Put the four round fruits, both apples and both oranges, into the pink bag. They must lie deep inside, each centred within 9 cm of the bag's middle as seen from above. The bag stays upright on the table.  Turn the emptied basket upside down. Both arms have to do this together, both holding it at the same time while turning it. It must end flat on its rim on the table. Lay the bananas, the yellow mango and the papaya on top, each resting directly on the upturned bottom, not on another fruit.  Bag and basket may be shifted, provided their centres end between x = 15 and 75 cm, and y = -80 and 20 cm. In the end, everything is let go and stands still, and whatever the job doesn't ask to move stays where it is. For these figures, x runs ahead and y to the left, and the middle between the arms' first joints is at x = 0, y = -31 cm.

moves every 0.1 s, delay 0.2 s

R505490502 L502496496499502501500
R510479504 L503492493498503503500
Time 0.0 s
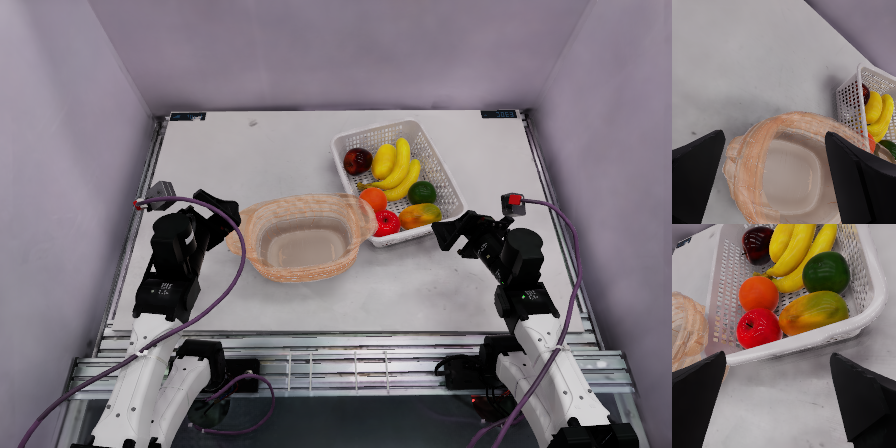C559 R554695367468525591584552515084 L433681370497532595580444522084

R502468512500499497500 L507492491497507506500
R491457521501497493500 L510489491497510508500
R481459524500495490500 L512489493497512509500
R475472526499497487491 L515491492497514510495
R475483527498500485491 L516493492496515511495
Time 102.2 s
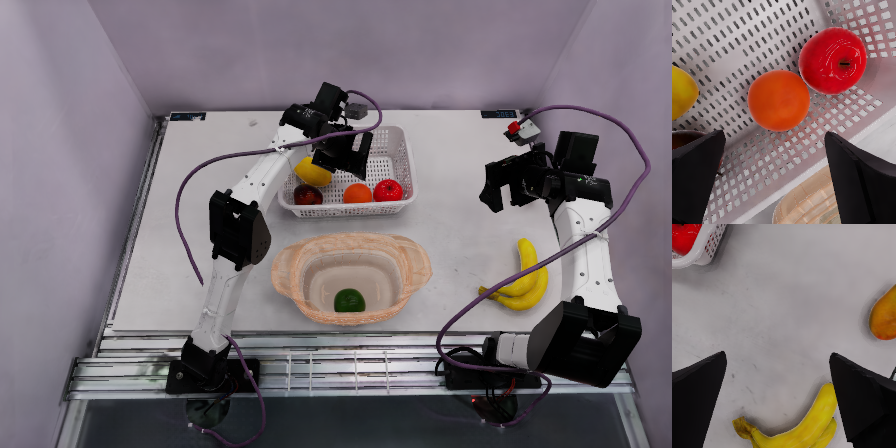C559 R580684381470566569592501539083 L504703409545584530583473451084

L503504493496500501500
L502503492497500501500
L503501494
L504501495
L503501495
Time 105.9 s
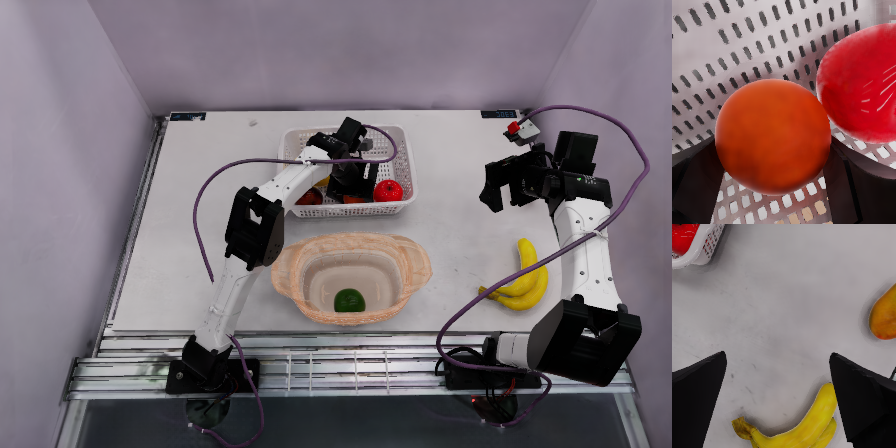C559 R580685382471566569592501538083 L510728404536591522591472468073

L491480494497500502490
L490485490496501502490
L491494490496501502490
L492497492496501502490
L494496494
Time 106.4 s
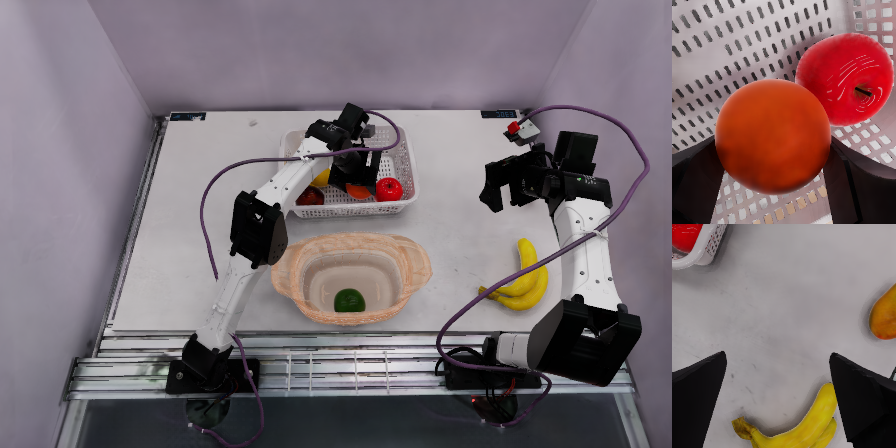C559 R580685382470566569592501538083 L511720406536590525590472468073

L495495495
L496496496
L496496497
L497496498
L498496499
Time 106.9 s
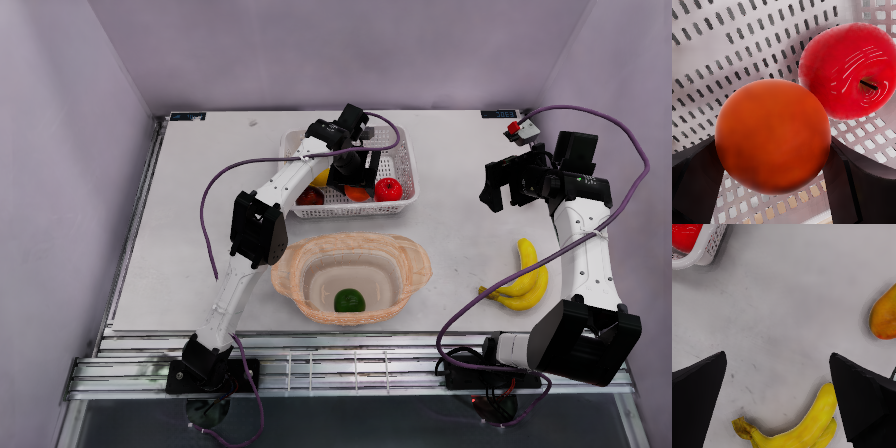C559 R580685382470566569592501538083 L510720405535591523591473468073

L499497500
L499498500
L499498500
hold
hold
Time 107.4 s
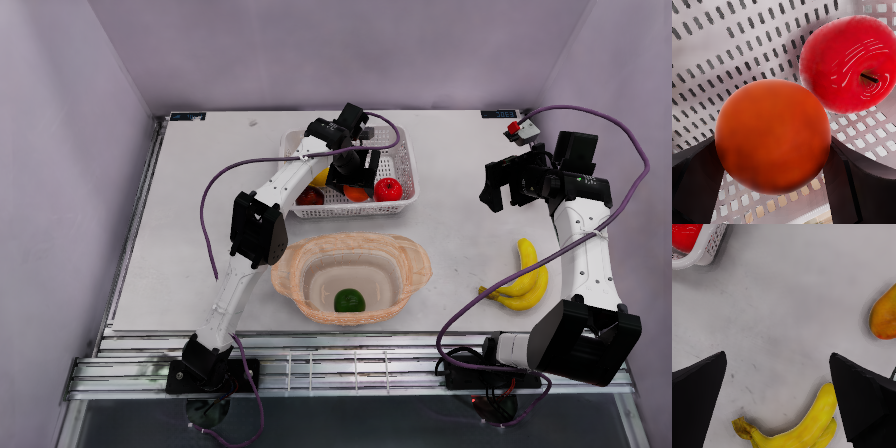C559 R580685382470566569592501538083 L509719404534591522591474467073

hold
hold
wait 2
L502497503503500498490
L503494506506500496490
L500473508510500493490
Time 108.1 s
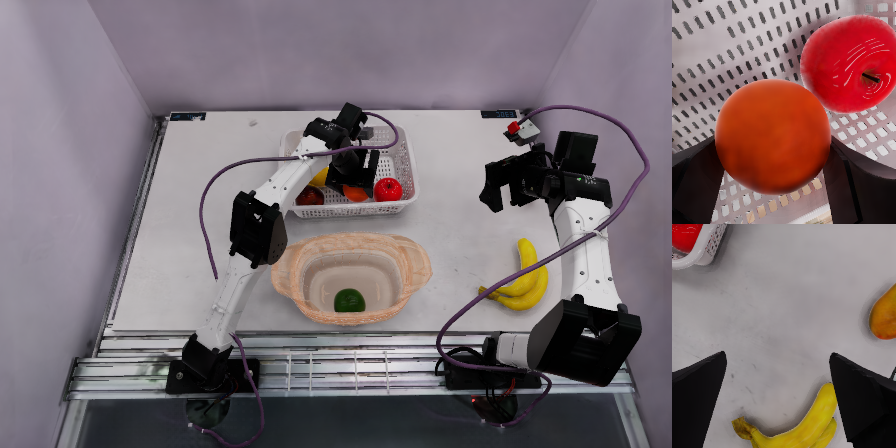C559 R580685382470566569592501538083 L509720404535591521591473468073

L498447512514500490490
L498422512516498491490
L498410509515496494490
L497417488512493498490
L494430467508489503490
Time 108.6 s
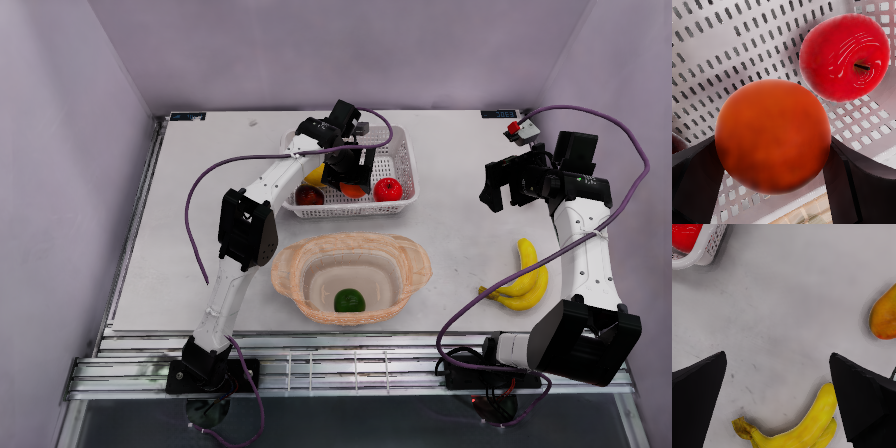C559 R580685382470566569592501538083 L507711405539588527589470466073

L490462449501487508490
L495474446501488509490
L497484450501488509490
L495493469501489507490
L494498473501488508490
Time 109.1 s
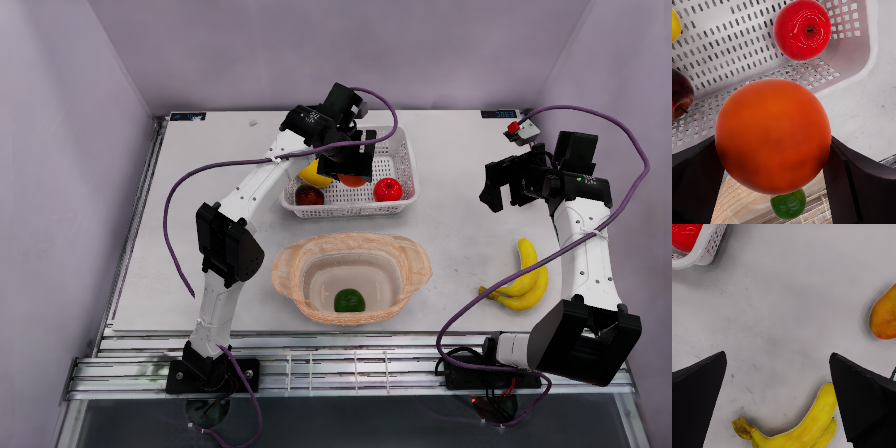C559 R580685382471566569592501538083 L506689393536585538592474470073

L494501469501488509490
L493503461501487510490
L494500454502487510490
L496498453504488509490
L494500456505487509490
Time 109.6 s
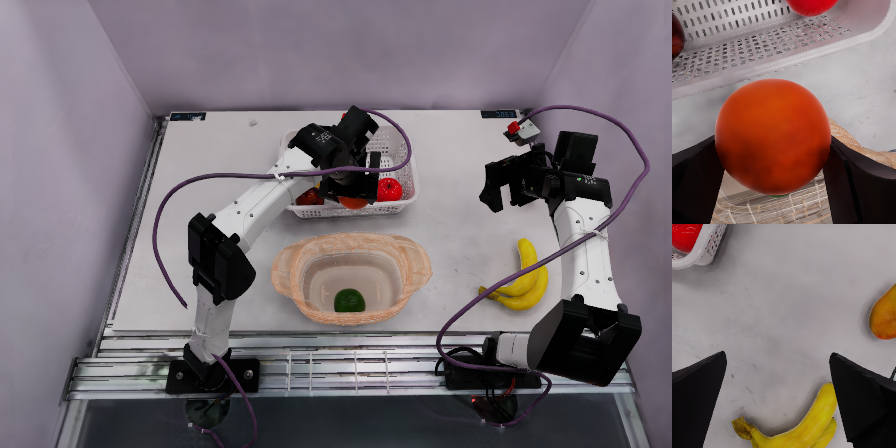C559 R580685382471566569592501538083 L506691378524589538596483479073

L492503459506486509490
L492505463506486509490
L492504468506486508490
L491502474507487507490
L490501480507488506490
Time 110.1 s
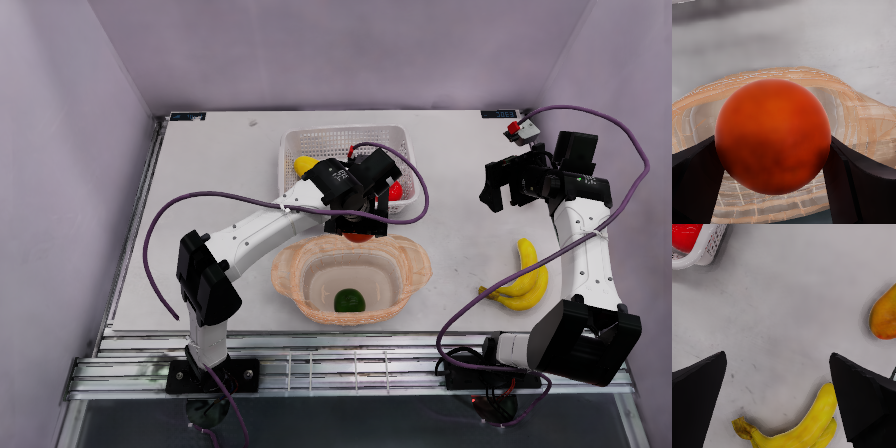C559 R580685382470566569592501538083 L507692359513590541599492486073

L490500484507490506490
L491498488506491505490
L491498491506492505490
L490499493505493505490
L490499493505494505490
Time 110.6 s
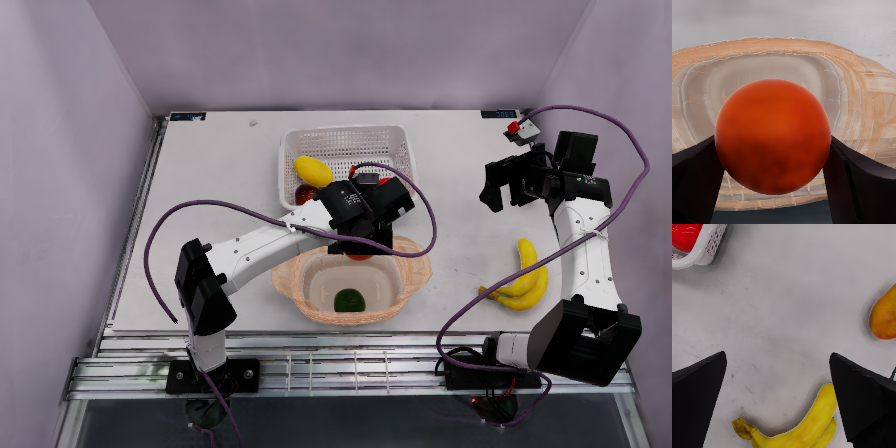C559 R580685382471566569592501538083 L507694351507589544600496494073

L490499493505495505490
L491498492506495504490
L491498494506496504490
L491497498505496504490
L492496501505497504490
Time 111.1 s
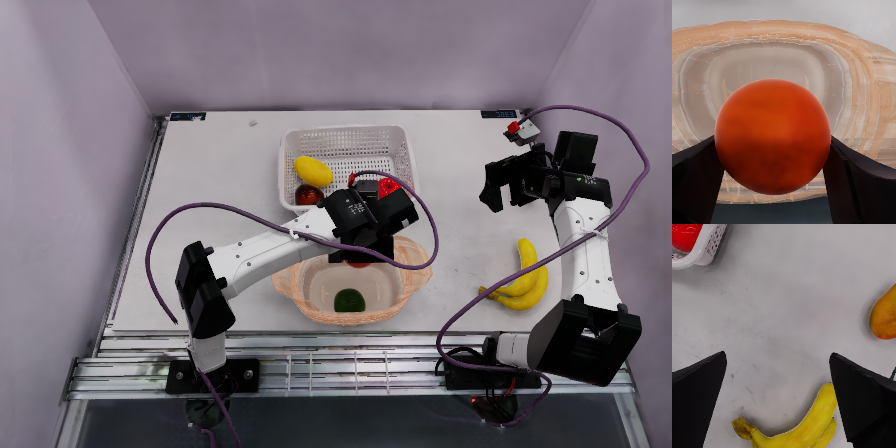C559 R580685382471566569592501538083 L507695347504589545600498497073

L491497503505497504490
L492496503505497504490
L492496503505497504490
L493497502504498503490
L496497502503499502490
